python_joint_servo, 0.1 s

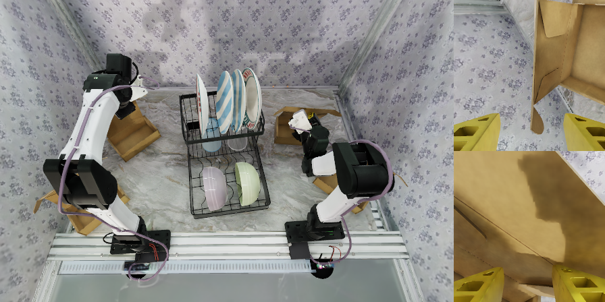R joints -2 94 21 65 7 -40, 406 -333 139, 98 -14 -13, -2 -75 66, 34. L joints -6 97 99 -61 -29 51, 410 357 264, 47 46 -75, -55 -51 -66, 45. Camera -141 9 852, 50 -3 -86, -6 -100 -1
right.servo_j([-0.027, 1.632, 0.373, 1.134, 0.118, -0.701])
right.gripper.move(0.034)
left.servo_j([-0.096, 1.690, 1.729, -1.070, -0.506, 0.888])
left.gripper.move(0.045)

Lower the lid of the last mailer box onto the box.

right.servo_j([0.006, 1.491, 0.350, 0.972, 0.174, -1.099])
right.gripper.move(0.033)
